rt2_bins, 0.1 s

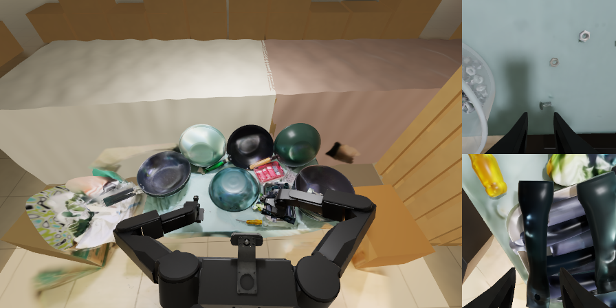R 387 -196 90, 0 0 -100, 95 -32 0, 42. L 354 251 34, 1 0 -100, 1 -100 0, 25. Camera -107 37 1171, 64 2 -77, 2 -100 -1

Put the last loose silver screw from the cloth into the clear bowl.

0 128 128 128 128 128 128 147 128 128 126 128 128 128 189
